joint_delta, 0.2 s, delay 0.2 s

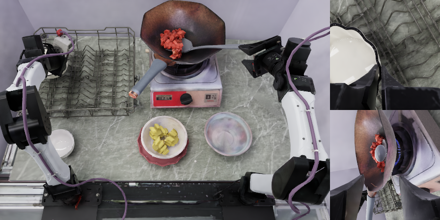R joints -8 75 70 -22 -20 63, 399 -273 305, 89 22 -41, -31 -38 -87, 53. L joints 16 107 78 -18 23 38, 480 392 116, 72 -20 -66, -44 -87 -21, 6. Camera -179 23 956, 48 -4 -87, -1 -100 4

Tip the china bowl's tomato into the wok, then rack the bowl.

R500500500500500500501 L502540479510516526494
